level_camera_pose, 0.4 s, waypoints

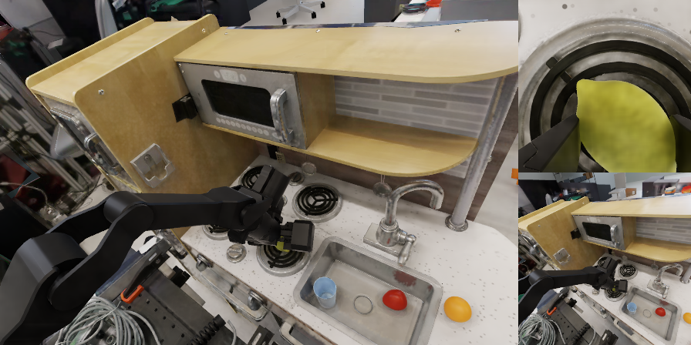R -88 575 381, 15 93 33, 95 -4 -30, 37. Camera 618, -16 67 73, 97 23 0
R478644345515593533595496470037

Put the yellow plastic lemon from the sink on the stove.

R478644345514593533595496470080
